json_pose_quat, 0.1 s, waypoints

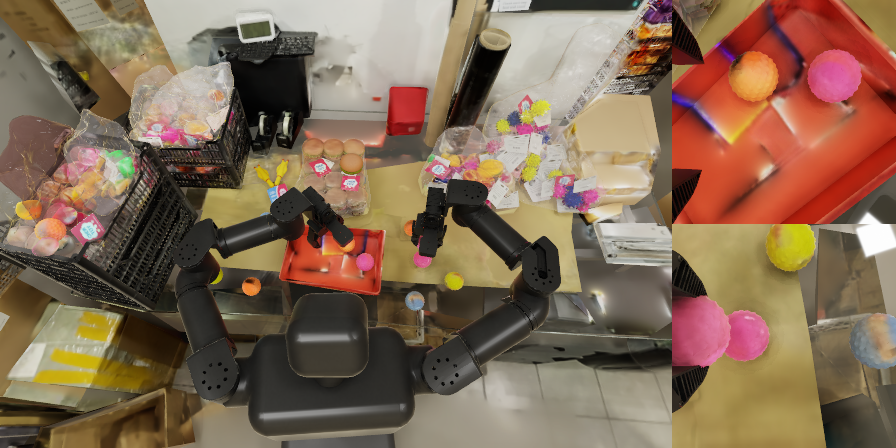R 414 -332 122, -3 -12 -99, 29 95 -13, 47. L 458 -7 121, 6 -11 -99, -62 78 -12, 81. Camera -96 -15 1198, 49 -2 -87, -6 -100 -1
{"right": {"position": [0.414, -0.332, 0.122], "rotation": [0.006, -0.146, -0.987, 0.063], "gripper": 0.047}, "left": {"position": [0.458, -0.007, 0.121], "rotation": [0.010, -0.327, 0.943, -0.060], "gripper": 0.081}}

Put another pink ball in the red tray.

{"right": {"position": [0.397, -0.281, 0.122], "rotation": [0.005, -0.134, -0.989, 0.063], "gripper": 0.004}, "left": {"position": [0.492, 0.051, 0.121], "rotation": [0.012, -0.327, 0.943, -0.057], "gripper": 0.082}}
